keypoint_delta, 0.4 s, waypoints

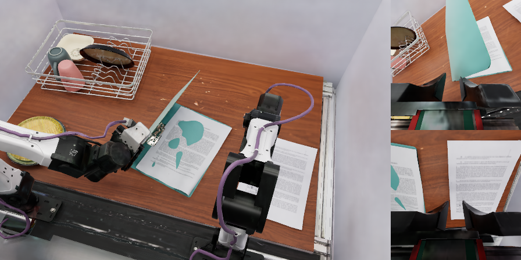R 184 860 514, 14 92 37, 94 0 -34, 37. L -185 806 510, 42 45 79, 74 33 -58, 35. Camera 945, 0 82 58, 100 0 0

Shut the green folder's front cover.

R501500500502501498494501502 L541515482486484522510456510
